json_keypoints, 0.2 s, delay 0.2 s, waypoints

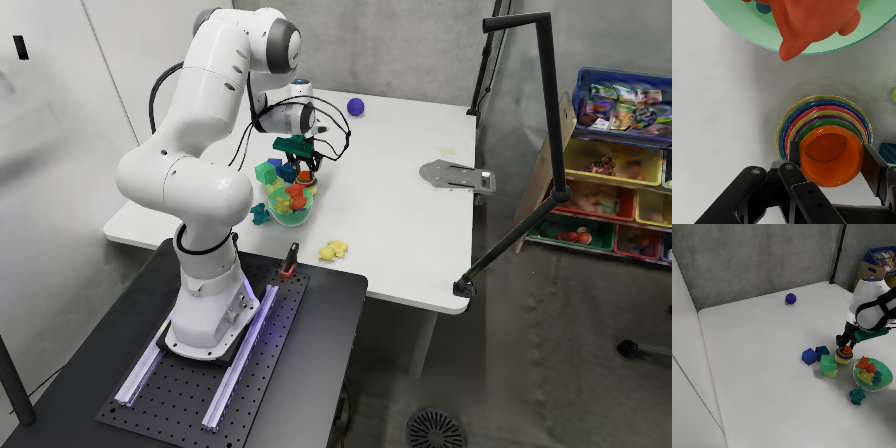R 623 1 80, -1 0 -100, 18 98 0, 51. Camera -481 -406 940, 70 19 -69, 25 -97 -1
{"arm": {"points": [623.7, 0.5, 200.0, 616.5, -33.9, 79.9, 629.2, 35.6, 80.1]}}

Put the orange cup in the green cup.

{"arm": {"points": [625.4, 0.0, 201.7, 620.3, -27.7, 81.6, 630.5, 28.3, 81.8]}}
